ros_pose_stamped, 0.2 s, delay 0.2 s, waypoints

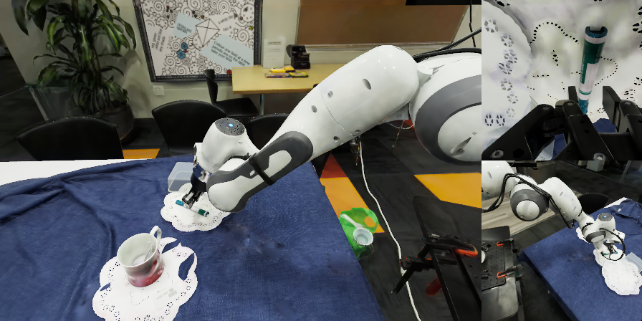R 843 -122 45, 45 -7 -89, 16 99 0, 32. Camera 502 352 579, 28 -78 -56, -94 -33 -2
pose: {position: {x: 0.8428, y: -0.1216, z: 0.0445}, orientation: {x: 0.076, y: 0.969, z: -0.020, w: 0.233}}
gripper: {position: 0.0322}

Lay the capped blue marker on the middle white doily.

pose: {position: {x: 0.8112, y: -0.1167, z: 0.1096}, orientation: {x: 0.078, y: 0.971, z: -0.020, w: 0.225}}
gripper: {position: 0.0325}
